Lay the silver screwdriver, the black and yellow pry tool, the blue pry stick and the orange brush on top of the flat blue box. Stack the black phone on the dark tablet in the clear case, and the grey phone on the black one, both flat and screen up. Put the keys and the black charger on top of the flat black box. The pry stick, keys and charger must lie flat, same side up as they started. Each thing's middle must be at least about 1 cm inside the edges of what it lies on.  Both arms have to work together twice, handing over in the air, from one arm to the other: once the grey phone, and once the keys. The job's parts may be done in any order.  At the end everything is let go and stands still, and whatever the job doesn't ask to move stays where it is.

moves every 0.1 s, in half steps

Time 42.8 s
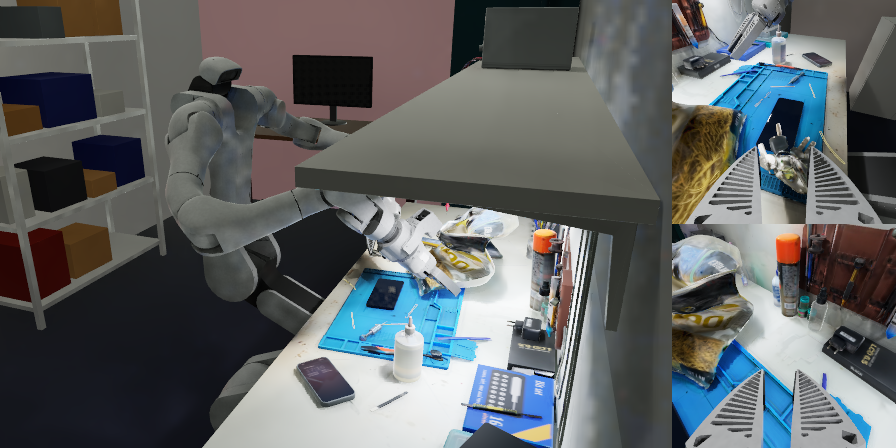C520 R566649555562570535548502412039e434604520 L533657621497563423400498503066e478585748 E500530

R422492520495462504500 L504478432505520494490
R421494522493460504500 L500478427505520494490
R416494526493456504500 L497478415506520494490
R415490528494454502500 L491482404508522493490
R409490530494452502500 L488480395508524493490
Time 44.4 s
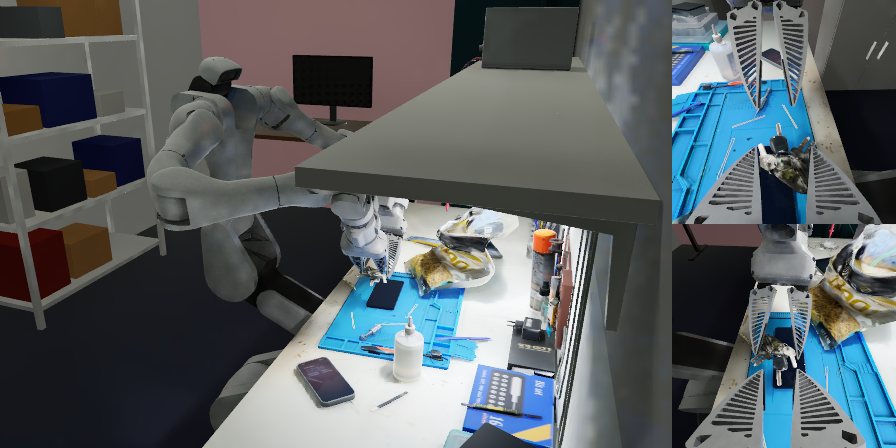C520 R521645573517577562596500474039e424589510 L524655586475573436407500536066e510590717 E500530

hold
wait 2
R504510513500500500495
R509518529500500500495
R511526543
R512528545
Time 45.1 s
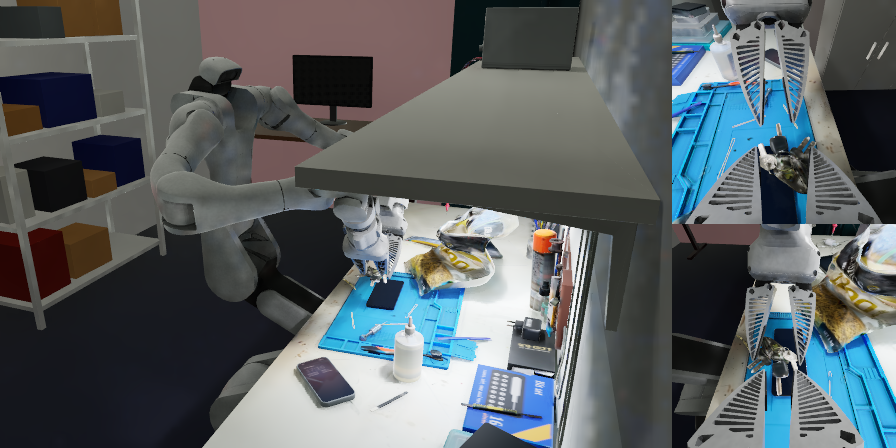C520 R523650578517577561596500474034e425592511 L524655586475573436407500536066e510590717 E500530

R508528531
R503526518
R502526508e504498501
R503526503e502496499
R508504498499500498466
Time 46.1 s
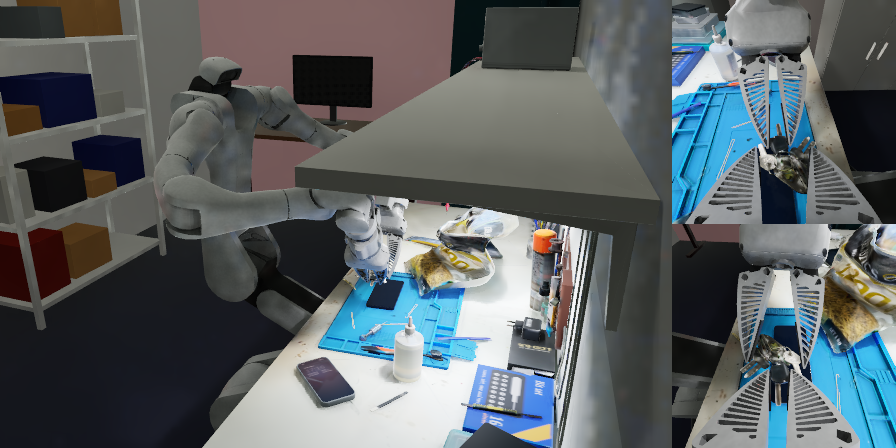C520 R523657581516577561597500474023e426594512 L523655586475572436407500536066e510590716 E500530

hold
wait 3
L501500502502500499521
L501500502502500499521
L501500502500498500519
hold
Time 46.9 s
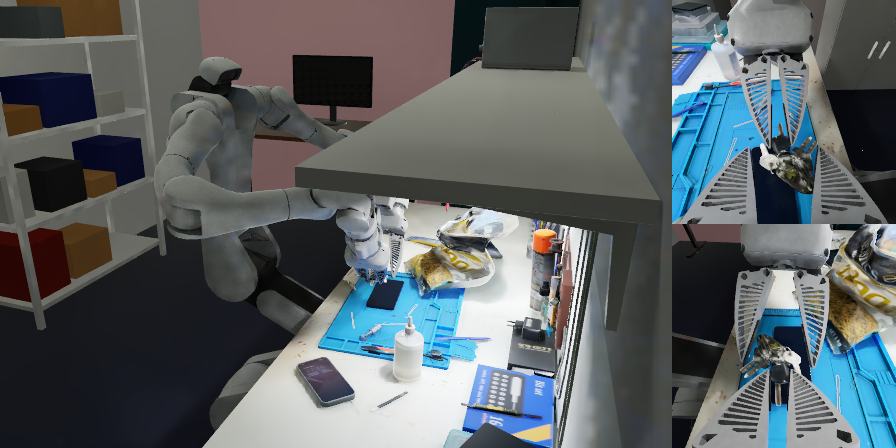C520 R524656582516577561597500474023e426594512 L524655586476573436407500536084e510589717 E500530

hold
hold
hold
R496500472 L506482519
R491500444500502500490 L516464537
R527502410500522500490 L532504555502484499516
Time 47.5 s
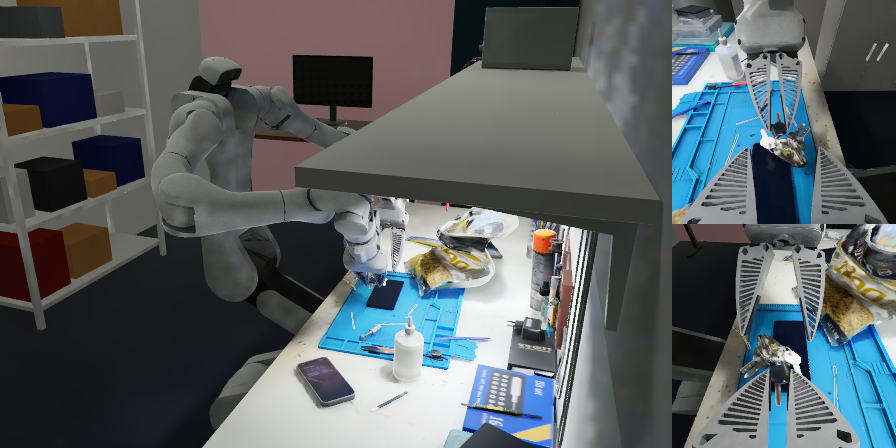C520 R524656575518577561596500472023e425592511 L527651590478572435406501533088e508588720 E500530

R563502393500540500490 L546548561501468497516
R588506393500550500490 L529566552504472501509e458510548
R599508400500554500490 L511560534503480503500e473510527
R601506406500554500490 L507530515501490502500
R601504408501554502490 L498512507
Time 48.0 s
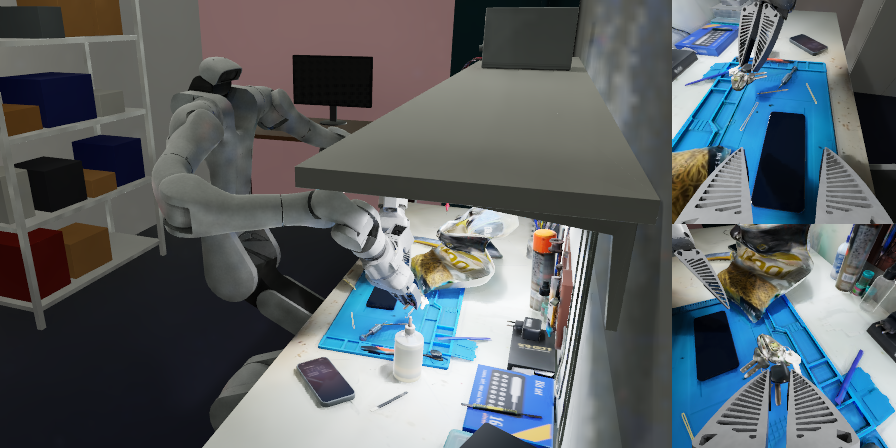C520 R547658549542577547574501433023e427593512 L533662599490573433401500516099e501590729 E500530

R606502409500554500490
R606500411500554500490
R604500411500552500490e571534539
R605500413500552500490e580532549
R602508416502552499490
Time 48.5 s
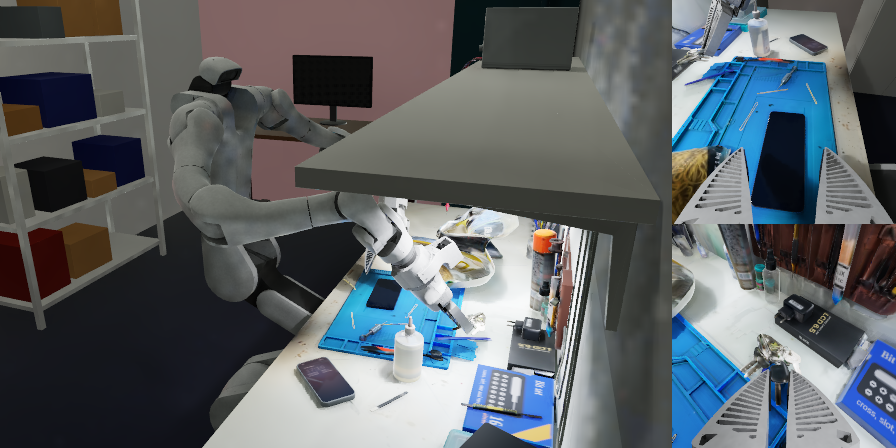C520 R574660524559578521534500406023e444599521 L533662599490573433401500516099e501590729 E500530

R604502416502554499490
R593502436502544499490
R583504458502532499490
R573508471501520497490
R568512490501508497490
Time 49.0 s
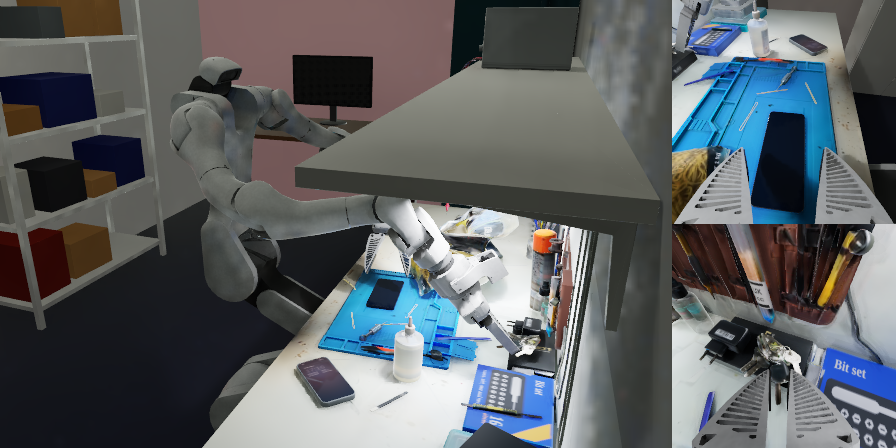C520 R594663511563578503504501400023e463598534 L533662599489573433401500516099e501590729 E500530

R546516498
R531506499
R513504496497500499514
R505500496498500501513
R503500495498500501512
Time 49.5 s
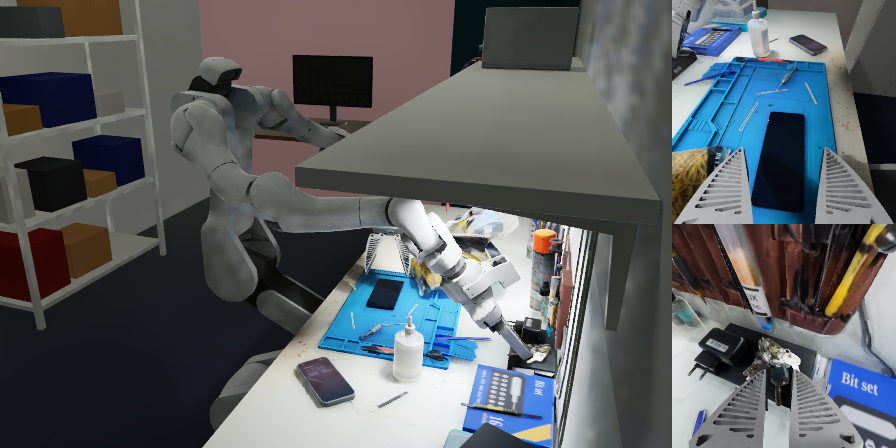C520 R599665511563577503504501400033e469595538 L533662599489573433401500516099e501590729 E500530

R501500496
R498502494
R498502494
R498502494
R499502496
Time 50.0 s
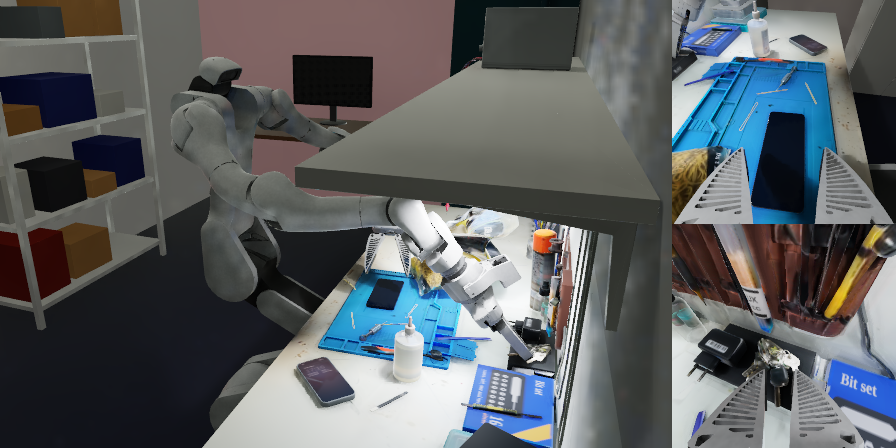C520 R600665511563577503504500400034e469595538 L533662599489573433401500516099e501590729 E500530

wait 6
R500476500 L498514488
R498452501 L497526478
R479448519500498500500 L497534470
R461458537503494501500 L501534468
R436486551502490506506 L502528479
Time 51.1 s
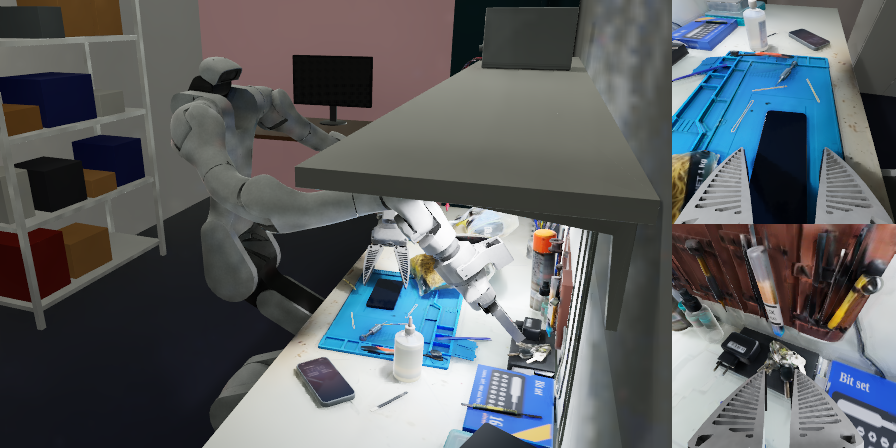C520 R594656515563578505507500400035e465596534 L532669594489573433401499516099e502594725 E500530

R429494553500490506506 L503522489
R421510562500488508500 L503516495
R414520568500488508500 L501514497
R420530567499488509500 L502508499501498497460
R429540568499488509500e454524485 L502504499501498497460
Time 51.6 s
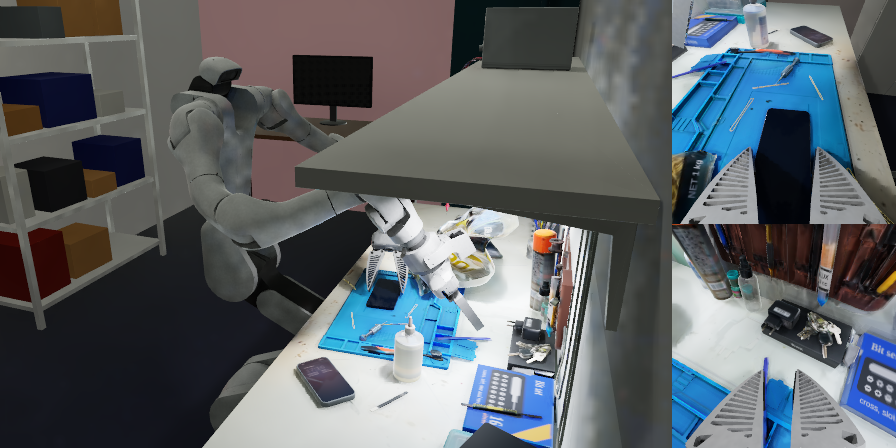C520 R576659531557581510517500402039e453604530 L532672593489573433401500516076e502595724 E500530

R462540545501492504500e471510486 L500502500502500499460
R493540517 L502502499500500500460
R503522510 L503502501500500500460
R501508504e503496497 L503502501500500500460
Re503492495
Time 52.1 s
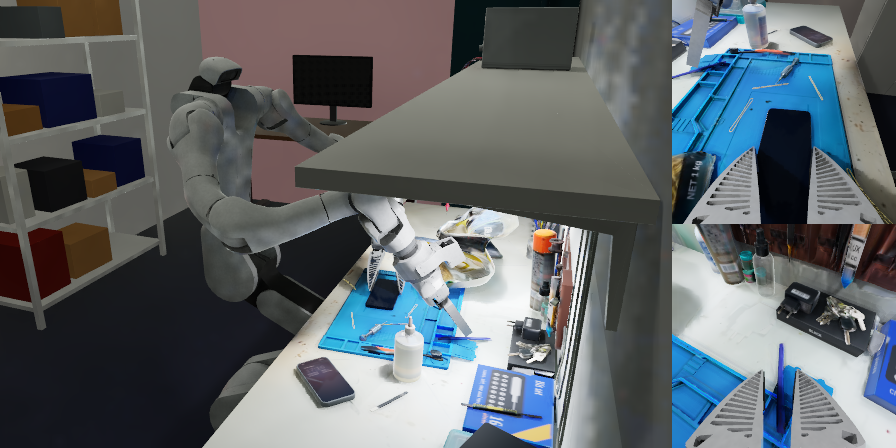C520 R573665535556582512520500402039e449606529 L532672593489573433401500516071e502595724 E500530

R503496501
R503494503
R501496504
R499498504
hold
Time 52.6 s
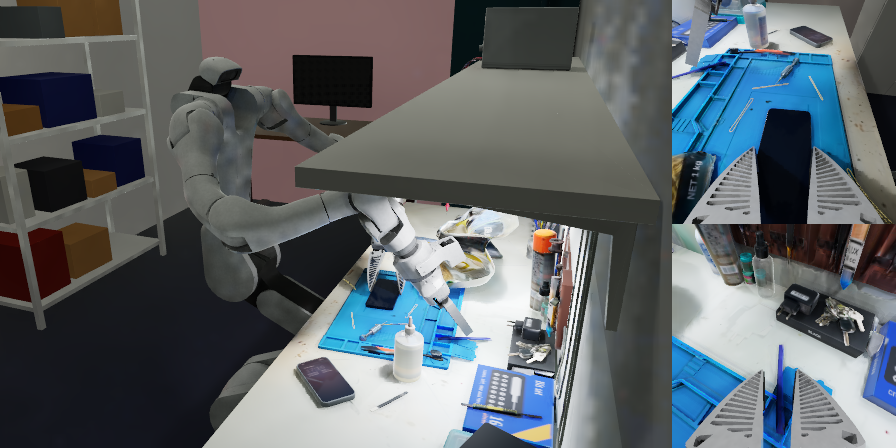C520 R573665535556582512520500402039e449606528 L532672593489573433401500516071e502595724 E500530

hold
hold
R504504501499500503486
R507506502499500503486
R508504500500502500494
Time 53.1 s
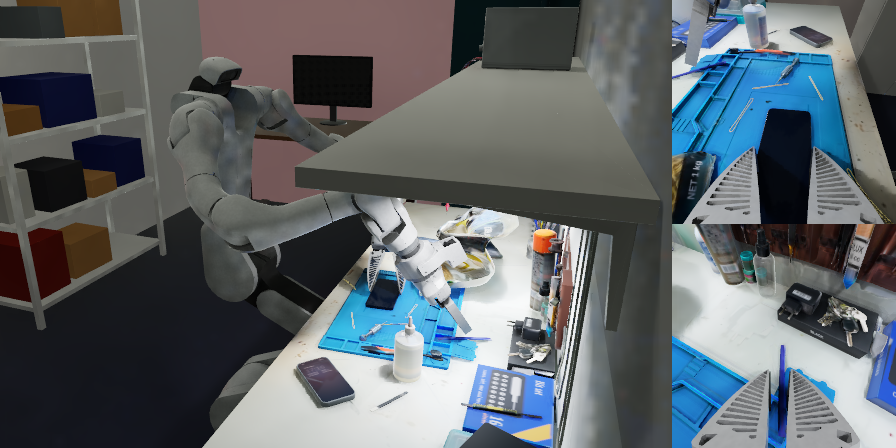C520 R574666536555583512520501402024e451605529 L532672593489573433401500516071e502595724 E500530

R508506498
R510510497e501488489
R511508496e500484485
R513498488
R512500492
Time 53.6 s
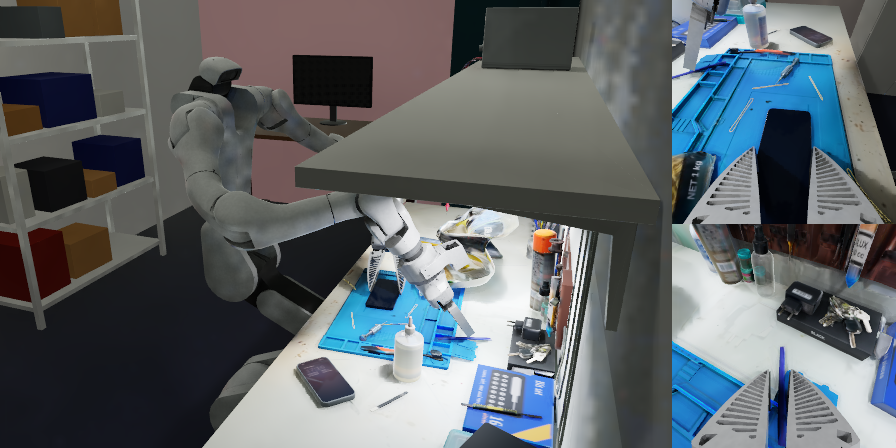C520 R575668536555583511519501402024e451604528 L532672593489573433401500516071e502595724 E500530

R508506498
R508508500500502500500
R506510498e500490492
R506508498e496488487
R509498487
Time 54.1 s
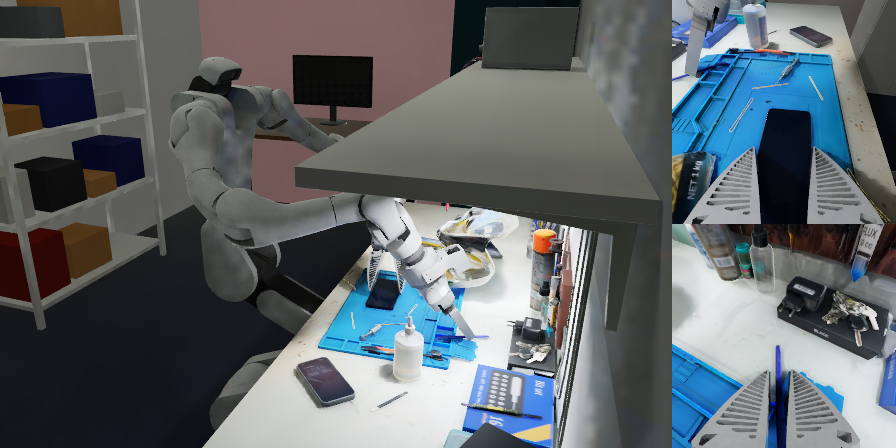C520 R576670537555583511518501402024e451602527 L532672593489573433401500516071e502595724 E500530

R504502492
R501506497
R499506498
R499508498e495492489
R499508498e494490487
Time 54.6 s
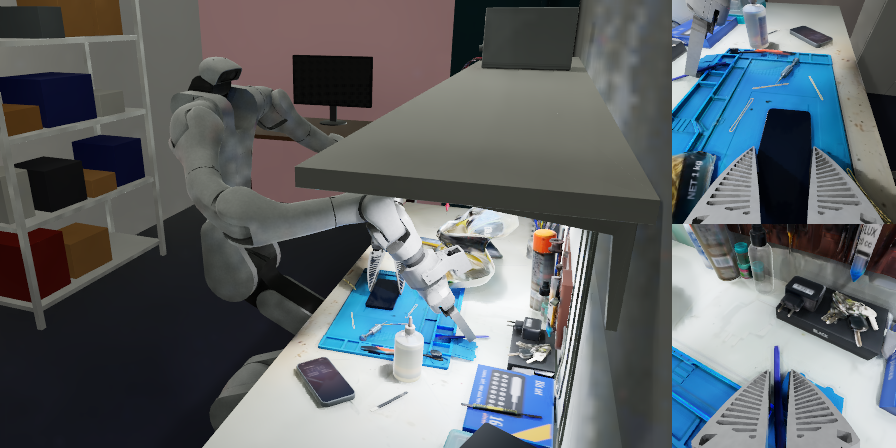C520 R577671537555582511518501402024e451602526 L532672593489573433401500516071e502595724 E500530

R500500500
R500500500
hold
hold
R498502501500500500476
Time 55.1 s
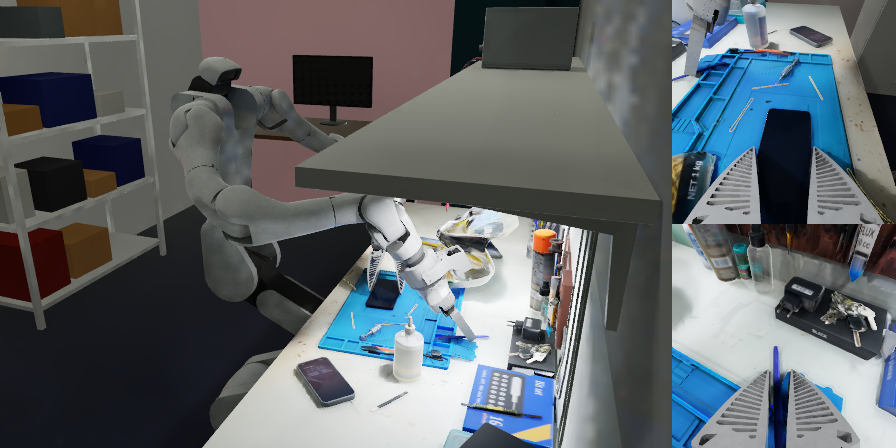C520 R577671537556582511518500402015e451601526 L532672593489573433401500516071e502595724 E500530

R498502501500500500476
R500500500500500500493
R500500500500500500494
R500500500500500500494
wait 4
R499474498 L500476500
R499448498 L500448500
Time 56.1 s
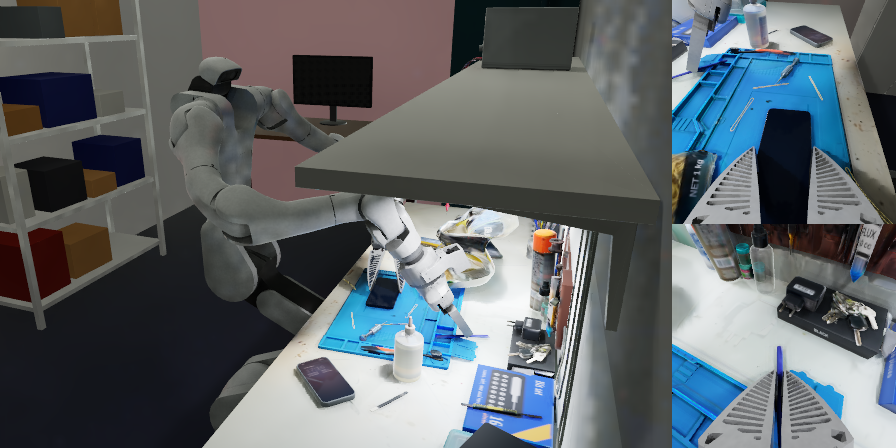C520 R576669537555583511518501402007e451600525 L532669593489573433401500516071e501594725 E500530

R509430455501508496494 L501420531497498499490
R512426417500514494494 L501410565496498499490
R511454379498522494494e489466472 L497444604496496501490
R511478367500524494494e486474475 L496470623494496502490
R514486355500526492494 L498494628497496503490
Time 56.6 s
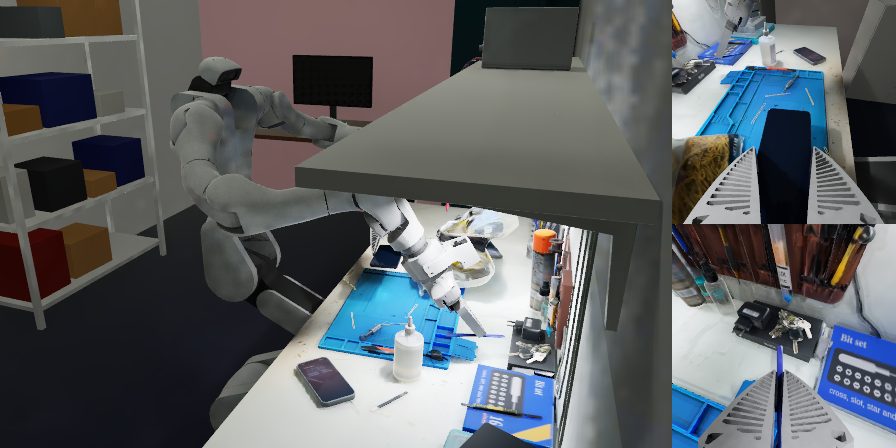C520 R578658514560580503503502400007e450594520 L535651614493569428401502512071e491581741 E500530

R513488358498526492494 L499504626499496503490
R513486360497526490494 L505510611503496503490e442452541
R515484359499526490494 L507516598505496503490e453476525
R512492371498524492494 L500524588504496507490
R514496385498522492494 L503524589504498505490
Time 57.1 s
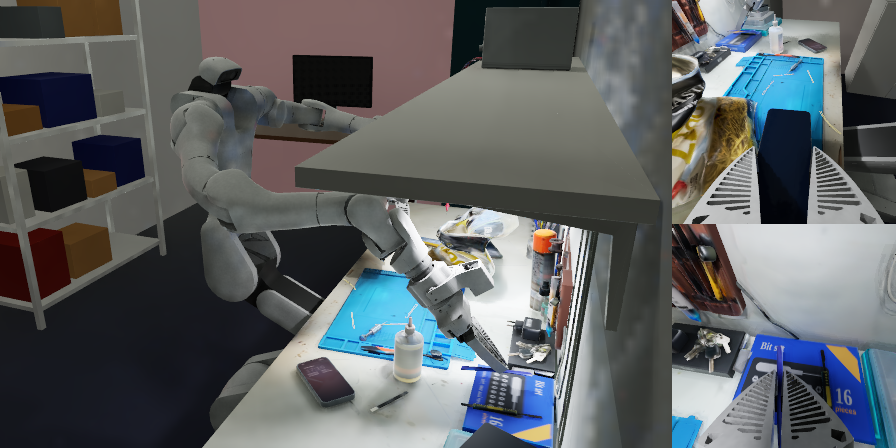C520 R580656480564576489481501402007e451592520 L540650640496570429400503507071e478568751 E500530

R510526432498512494494 L516518600505496503490e463510516
R506548467497506497494 L519526609508494506490e463534516
R503546491 L535526606506488506490
R501536497 L557516604505486503490
R502518499500498500514 L577512593504482501490
